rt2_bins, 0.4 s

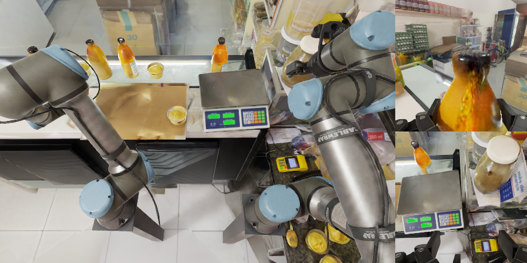R 371 -376 424, 50 -2 -87, -1 -100 2, 88. L 628 727 222, 71 66 -25, 68 -74 0, 85. Camera -170 -32 956, 51 1 -86, 2 -100 1

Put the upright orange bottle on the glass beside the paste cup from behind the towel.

0 128 128 128 128 128 128 0 206 154 143 128 129 163 121
